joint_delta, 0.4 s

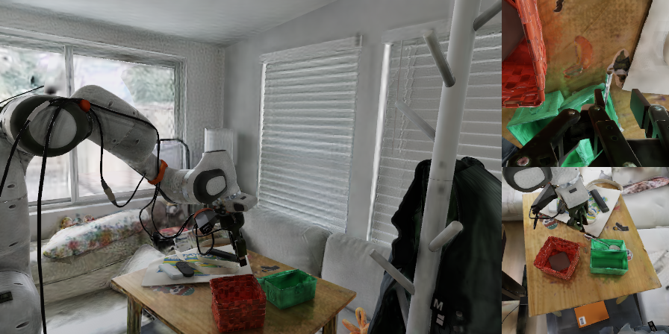R joints 2 -2 3 -127 -11 138 36, 581 32 97, 24 -10 -97, 40 91 0, 32. Camera -9 -703 519, 63 76 -14, 77 -63 4

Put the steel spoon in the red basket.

R498561491494486567503499
